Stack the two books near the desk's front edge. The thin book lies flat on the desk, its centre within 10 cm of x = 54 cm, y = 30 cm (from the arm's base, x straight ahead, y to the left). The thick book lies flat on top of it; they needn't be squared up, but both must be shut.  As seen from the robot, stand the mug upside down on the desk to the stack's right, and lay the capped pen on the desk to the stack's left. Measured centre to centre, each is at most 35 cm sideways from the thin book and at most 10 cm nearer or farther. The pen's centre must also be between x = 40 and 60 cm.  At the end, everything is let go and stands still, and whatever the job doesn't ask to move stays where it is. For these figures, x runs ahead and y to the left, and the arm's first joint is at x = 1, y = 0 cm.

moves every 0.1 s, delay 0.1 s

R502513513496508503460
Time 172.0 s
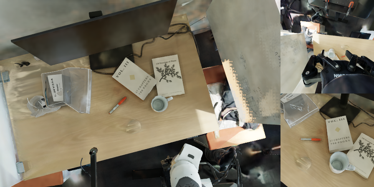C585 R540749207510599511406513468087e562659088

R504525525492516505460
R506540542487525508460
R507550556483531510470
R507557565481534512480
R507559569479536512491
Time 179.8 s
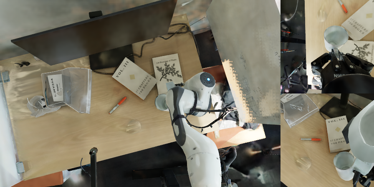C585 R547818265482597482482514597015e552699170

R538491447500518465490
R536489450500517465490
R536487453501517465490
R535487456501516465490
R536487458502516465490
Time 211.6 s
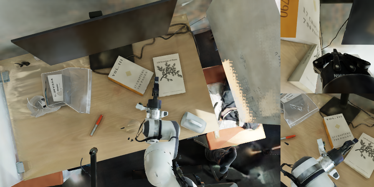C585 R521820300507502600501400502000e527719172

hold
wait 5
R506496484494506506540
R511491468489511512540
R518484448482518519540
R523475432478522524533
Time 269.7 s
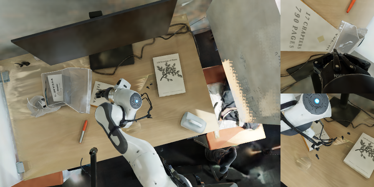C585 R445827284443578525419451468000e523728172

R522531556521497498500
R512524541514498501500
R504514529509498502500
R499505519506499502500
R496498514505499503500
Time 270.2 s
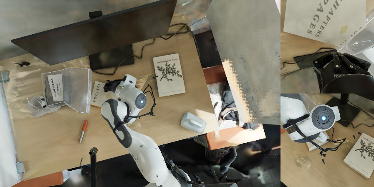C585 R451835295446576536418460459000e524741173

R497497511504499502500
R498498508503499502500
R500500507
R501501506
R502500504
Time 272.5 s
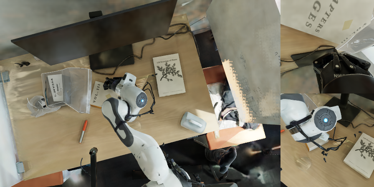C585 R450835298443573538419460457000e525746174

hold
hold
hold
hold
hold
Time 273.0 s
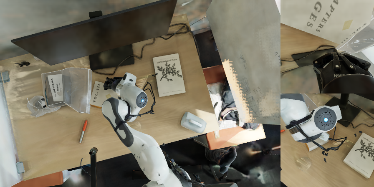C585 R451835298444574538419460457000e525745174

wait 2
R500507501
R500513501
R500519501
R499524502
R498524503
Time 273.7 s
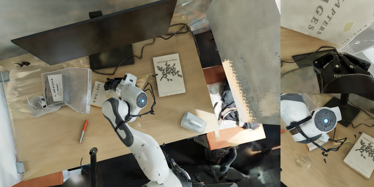C585 R451837297444574537419461457000e525746174

R497522504
R496519504
R495516503
R494511500
R494508497
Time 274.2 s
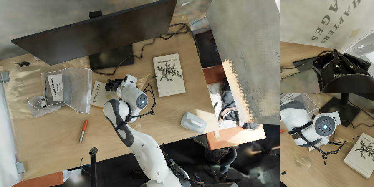C585 R452844296445575537418461457000e525752173

R492505494500496502500
R489505490500493502500
R486505486500489502500
R483506481500487502500
R482506478499485502500
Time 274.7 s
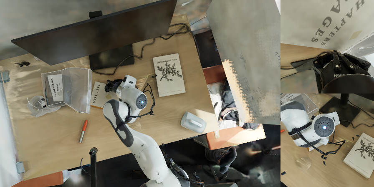C585 R450844295444574536420462452000e525753172

R483506477498485502500
R484506476497484502500
R486506475497483502500
R486505472498481502500
R487504469498479502500
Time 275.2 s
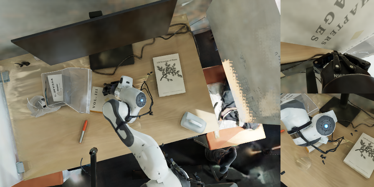C585 R445845289438574526429462441000e525752173

R488504466498477502500
R489503465498476502500
R492502464498476501500
R495502464498476501500
R498502464498476501500
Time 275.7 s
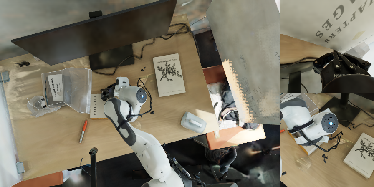C585 R442845279434574510446462425000e527750174

R500501464498476501500
R503501464498476502500
R506500465498476502500
R509501466499477502500
R511500468499478501500
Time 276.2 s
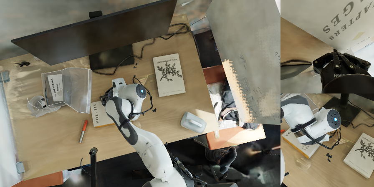C585 R441845269434574492467461414000e528748175

R509500476499484501500
R507500483499489501500
R505500489499493502500
R505500492499495502500
R505500492499495502500
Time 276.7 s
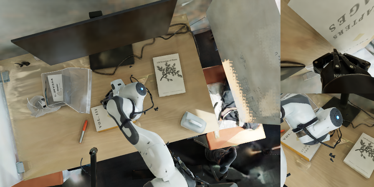C585 R443845265435575485476461411000e530747175

R505500493498496502500
R505500494499497501500
R504500497
R502500499
hold
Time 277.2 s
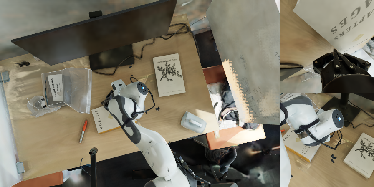C585 R444845263434573482480460411000e531746176

hold
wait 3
R508500505500499500500
R517500510500498499500
R524500509500497499500
R528500509501496498500
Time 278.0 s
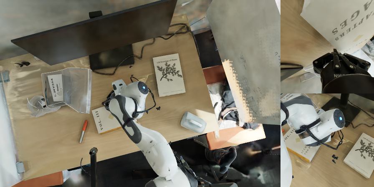C585 R447845263436574480481459411000e532745176

R522501504501497499500
R514501498
R509501491501501498500
R508501485501504498500
R510501482501506498500
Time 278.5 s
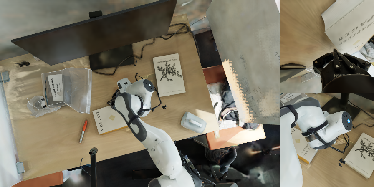C585 R453845263437575479482460410000e535741178

R512500478501507498500
R514500472501508498500
R514499469501510498500
R514498465500510498500
R515498463500510497500
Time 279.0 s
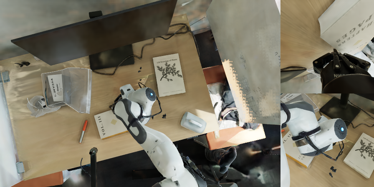C585 R456846255437576486474462412000e537727177

R514498462500509497500
R512497464501509497500
R509496466501508497500
R508497467501508497500
R506497477501506498500
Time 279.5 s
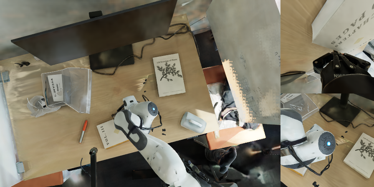C585 R459846242439579490465462414000e538715175

R504497488501505499500
R503497498502504500500
R502497505502504500500
R500498507502504501500
R500498508502504501500
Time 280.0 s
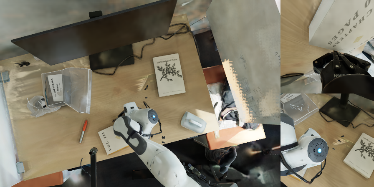C585 R461846237440579491464463415000e539710173

R499499508502503501500
R499498508
R498498507
R497498506
R497499504
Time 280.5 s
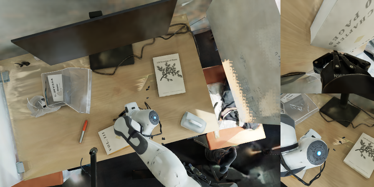C585 R461846238439579493462464415000e539710173

R497499503
R498500503
R498501503
R499501503
R499502502
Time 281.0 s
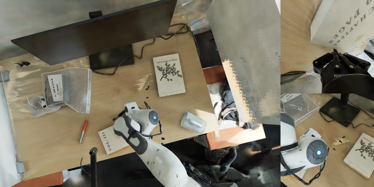C585 R461845239439579494462464415000e539710173

R499502501
R499503500
R499503500
R499503500
R499503500
R499502500
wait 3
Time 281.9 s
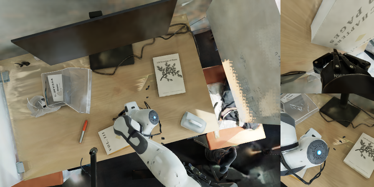C585 R461845239439579494461464415000e539711174

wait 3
R508500503499497500500
R517499508499495500500
R527499510500491499500
R534499511500488499500
R532500505500489500500
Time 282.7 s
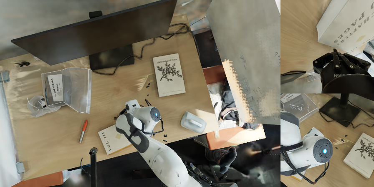C585 R465845241440579490467464413000e540711174

R528500500499491500500
R521501494499495500500
R516501489500499499500
R515501485500503499500
R517501482500507499500
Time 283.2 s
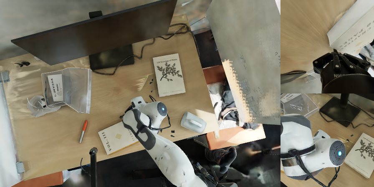C585 R471846242440579487471463412000e544711175

R520499480500510499500
R524498476500511499500
R527498470499511498500
R529498466499512498500
R529498463499512497500
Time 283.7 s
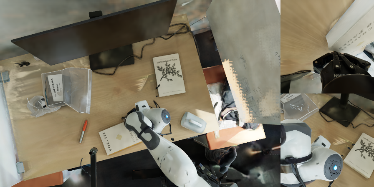C585 R474846240437578497459463417000e547708174

R529498460499512497500
R528498459499512497500
R527498459498511497500
R522497465498507497500
R518497471499503497500
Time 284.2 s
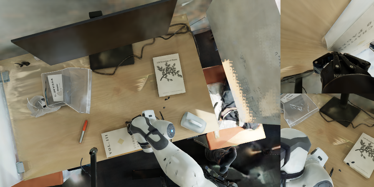C585 R480846233437577507446463425000e552704173

R515498477499501497500
R512499480499500496500
R511499482499499496500
R511499482499499496500
R510499483499499497500
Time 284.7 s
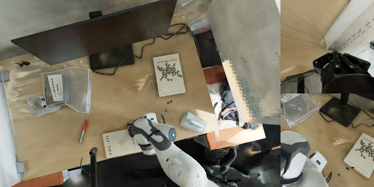C585 R481845231438578508444464425000e554702173

R508500486
R505500490
R502500495
hold
R498501501
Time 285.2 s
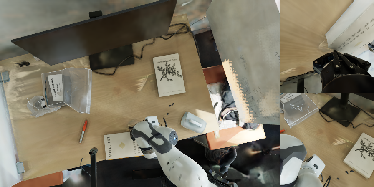C585 R484845227440579507444464425000e555700171

R498502503
R498502503
R498502503
R498502503
R498502503
R498502503
R498502503
R498502503
R498502503
R500501499500502501500
R502501495500504500500
R504501491500506500500
R506501487500507500500
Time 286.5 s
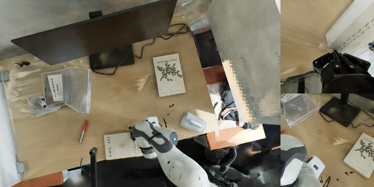C585 R484845227440579509442464427000e555700172

R506501487500505500500
R505501488
R504502490
R504502491
R504502492
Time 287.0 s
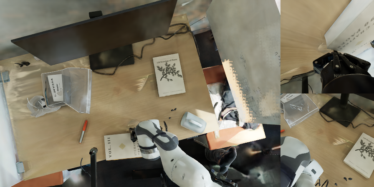C585 R484845225439579512439464429000e558700172

R503502492
R503502493
R503502493
R503501494
R502501496
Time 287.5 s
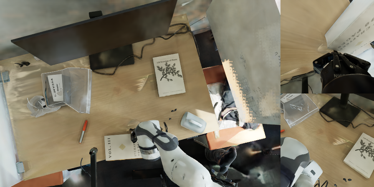C585 R485845224440579512439464429000e558700172

R501500498
hold
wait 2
R502499496500502500500
R504499492500504500500
R503499493500503500500
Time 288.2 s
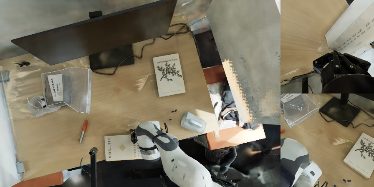C585 R485845223440579513438464431000e558700172

R503500495
R501492508
R501485519
R506466529500499499540
R512447539501499498540
